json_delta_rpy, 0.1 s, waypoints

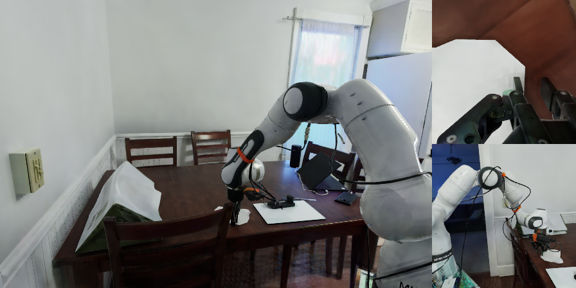R 572 -303 19, 1 -1 -100, -23 97 -1, 27. Camera 90 568 598, 55 -81 -22, -82 -57 2

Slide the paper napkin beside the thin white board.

{"arm": {"position": {"x": -9.0, "y": 8.0, "z": 5.5}, "rotation": {"roll": 0.4, "pitch": 0.4, "yaw": 1.1}, "grip": 0.32}}
